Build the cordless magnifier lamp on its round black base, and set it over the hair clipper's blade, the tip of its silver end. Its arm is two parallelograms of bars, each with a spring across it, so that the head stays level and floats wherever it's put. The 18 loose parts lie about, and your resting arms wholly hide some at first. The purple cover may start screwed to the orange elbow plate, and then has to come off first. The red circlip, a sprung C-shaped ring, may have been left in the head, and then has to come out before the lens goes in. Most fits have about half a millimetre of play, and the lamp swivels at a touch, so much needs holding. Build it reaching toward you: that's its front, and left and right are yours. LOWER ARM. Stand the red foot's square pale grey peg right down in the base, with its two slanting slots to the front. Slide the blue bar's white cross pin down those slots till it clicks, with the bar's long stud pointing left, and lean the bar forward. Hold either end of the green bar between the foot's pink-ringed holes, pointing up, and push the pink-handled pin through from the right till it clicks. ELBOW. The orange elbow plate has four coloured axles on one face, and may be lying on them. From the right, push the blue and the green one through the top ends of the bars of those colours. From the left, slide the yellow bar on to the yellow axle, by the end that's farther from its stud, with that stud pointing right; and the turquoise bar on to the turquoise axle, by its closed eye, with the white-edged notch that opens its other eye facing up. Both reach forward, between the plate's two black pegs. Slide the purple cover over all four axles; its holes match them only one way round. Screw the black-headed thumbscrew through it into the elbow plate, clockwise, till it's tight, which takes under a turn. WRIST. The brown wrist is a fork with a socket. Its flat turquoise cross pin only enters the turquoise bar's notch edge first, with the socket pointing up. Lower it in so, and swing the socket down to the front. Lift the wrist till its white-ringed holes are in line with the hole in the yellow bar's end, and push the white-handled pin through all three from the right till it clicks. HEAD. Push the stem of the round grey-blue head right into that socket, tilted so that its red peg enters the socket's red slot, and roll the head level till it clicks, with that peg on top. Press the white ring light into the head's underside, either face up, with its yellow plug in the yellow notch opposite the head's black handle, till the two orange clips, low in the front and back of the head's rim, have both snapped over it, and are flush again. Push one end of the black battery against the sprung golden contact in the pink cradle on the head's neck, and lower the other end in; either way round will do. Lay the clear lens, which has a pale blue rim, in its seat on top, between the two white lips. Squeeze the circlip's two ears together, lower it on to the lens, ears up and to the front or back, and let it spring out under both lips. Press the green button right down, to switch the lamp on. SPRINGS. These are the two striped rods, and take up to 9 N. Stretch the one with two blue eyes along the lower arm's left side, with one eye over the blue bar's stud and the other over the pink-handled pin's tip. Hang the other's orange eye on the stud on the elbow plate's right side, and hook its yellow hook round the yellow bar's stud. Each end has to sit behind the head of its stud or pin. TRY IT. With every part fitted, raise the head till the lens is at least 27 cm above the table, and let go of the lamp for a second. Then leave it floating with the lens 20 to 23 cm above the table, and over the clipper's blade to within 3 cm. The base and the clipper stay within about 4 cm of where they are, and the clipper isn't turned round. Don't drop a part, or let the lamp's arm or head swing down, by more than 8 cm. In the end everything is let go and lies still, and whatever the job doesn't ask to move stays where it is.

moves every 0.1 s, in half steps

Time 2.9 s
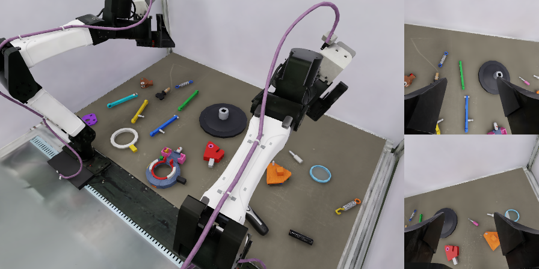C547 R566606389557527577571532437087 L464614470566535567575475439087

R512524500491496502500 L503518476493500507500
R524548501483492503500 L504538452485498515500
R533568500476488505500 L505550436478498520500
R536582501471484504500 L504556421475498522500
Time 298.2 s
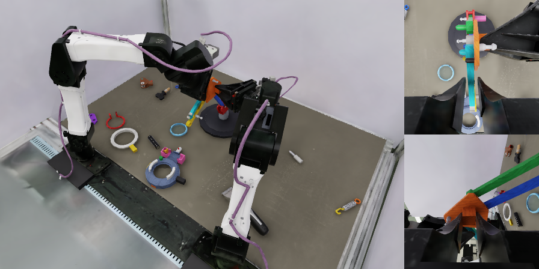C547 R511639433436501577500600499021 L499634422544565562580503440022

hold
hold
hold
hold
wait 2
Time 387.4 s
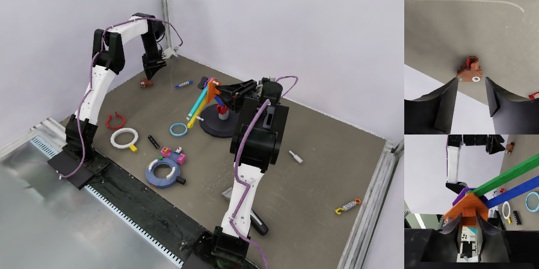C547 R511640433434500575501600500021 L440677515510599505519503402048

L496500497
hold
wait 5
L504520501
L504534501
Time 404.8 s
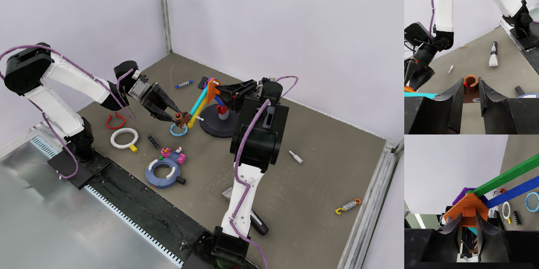C547 R511640433434500575501600500021 L478639401576493435445546431024

L502508502
L503508505
L501506504502500500490
L501508504
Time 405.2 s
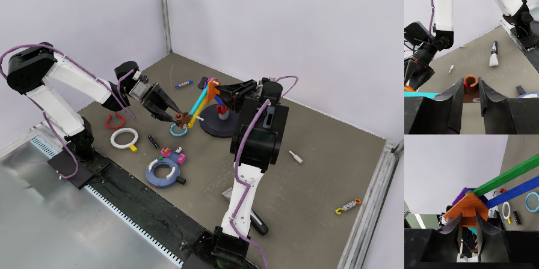C547 R511640433434500575501600500021 L478640401576493435445547431024

L502508502
L502506502
L502506502
L502506502
L502506502
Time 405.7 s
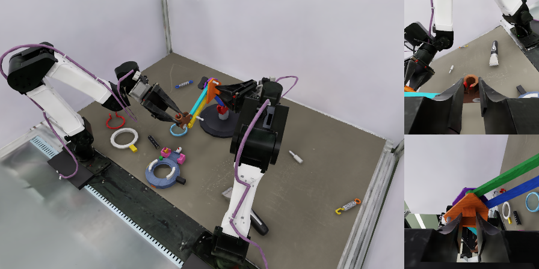C547 R511640433434500575501600500021 L478640401575493435445548431024

L502506502
L502506502
L502506502
L502504502
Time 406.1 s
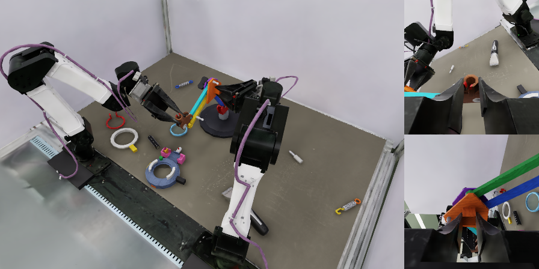C547 R511640433434500575501600500021 L478640401575493435445548432024

L502504502
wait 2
L500504502
L500506502500500500490
L502508502
L503510505500500502490
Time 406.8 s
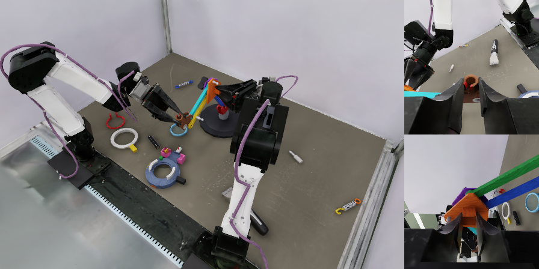C547 R511640433434500575502600501021 L479641401575494435445548432024

L503510507500498502490
L504512509499498504490
L505512507
L505512507
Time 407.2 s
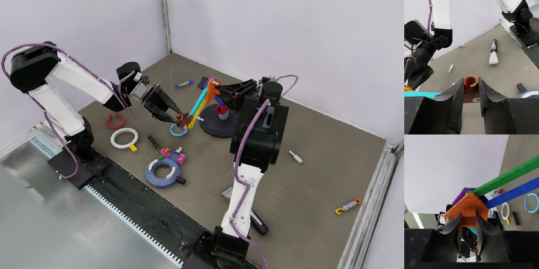C547 R511640433434500575502600502021 L479641402575494434444548432024

L505512507497496504490
L505510507497496504490
L505510507497496504490
L505510507497494504490
